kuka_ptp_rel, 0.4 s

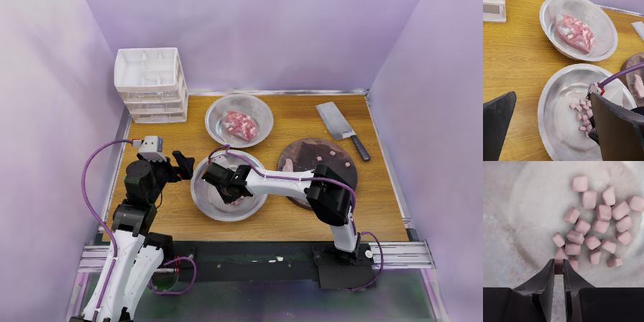R joints 66 116 85 -37 16 30, 205 87 55, 39 23 -89, 54 -84 1, 9. L joints -11 30 36 -19 4 -17, 251 236 247, 94 -25 -25, -17 -94 30, 86. Camera -169 45 965, 50 -1 -87, -1 -100 0

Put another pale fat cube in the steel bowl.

R: PTP_REL {A1 0.01, A2 -0.15, A3 -0.06, A4 0.04, A5 0.20, A6 0.08}
R: GRIP(34.1)
